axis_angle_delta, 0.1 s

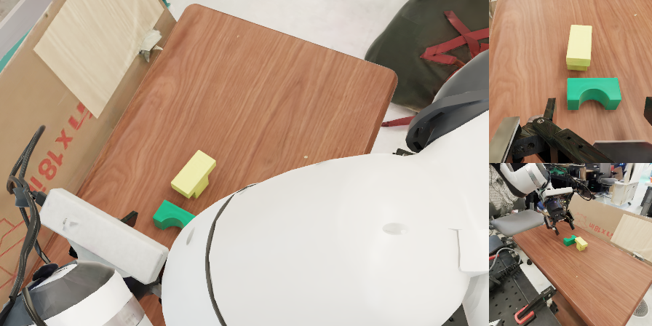R 584 105 48, -4 -79 -61, -100 5 0, 88. Camera 356 350 863, 20 -41 -89, -90 -44 0

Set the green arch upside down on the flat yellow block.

position: 0.3 -1.8 -1.8; rotation: 0.54 0.56 -0.63 0.7; gripper: 8.8
